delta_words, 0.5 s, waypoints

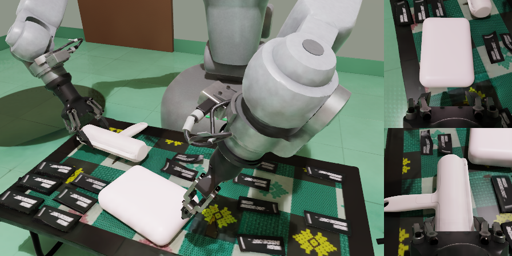R -248 454 640, 51 82 -25, -45 0 -89, 66. L 5 398 361, -34 91 24, 57 0 82, 63. Camera 490, 0 55 84, 100 0 0

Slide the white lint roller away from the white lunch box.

R left 41 up 4 away 12 ccw 2 close 41 L right 0 tipaway 0 open 1
